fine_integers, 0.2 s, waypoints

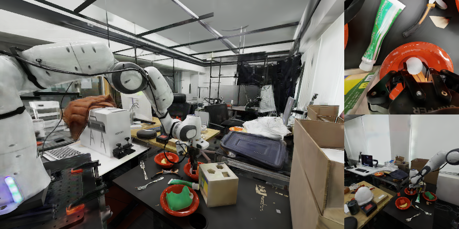R 707 -9 47, 1 0 -100, 56 83 0, 38. Camera 169 -561 548, 56 81 -20, 82 -57 0
70726,-868,4706,9171,29945,4,3819

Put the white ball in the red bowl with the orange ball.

70686,106,4446,8546,30254,-73,0
